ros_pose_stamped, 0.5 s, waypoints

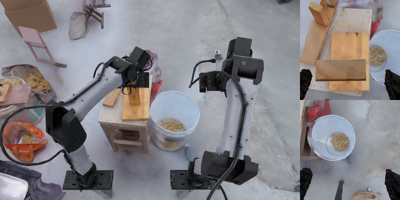R 272 -282 756, 49 -3 -87, -1 -100 2, 94. L 372 37 660, 54 2 -84, 2 -100 -1, 94. Camera -165 -41 1296, 57 0 -82, 0 -100 -1
right_pose: {position: {x: 0.2720, y: -0.2823, z: 0.7562}, orientation: {x: 0.967, y: -0.002, z: 0.256, w: 0.014}}
right_gripper: {position: 0.0940}
left_pose: {position: {x: 0.3721, y: 0.0372, z: 0.6605}, orientation: {x: -0.960, y: -0.007, z: -0.281, w: 0.009}}
left_gripper: {position: 0.0940}

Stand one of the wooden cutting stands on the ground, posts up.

left_pose: {position: {x: 0.3849, y: 0.0433, z: 0.6233}, orientation: {x: -0.959, y: -0.005, z: -0.283, w: 0.006}}
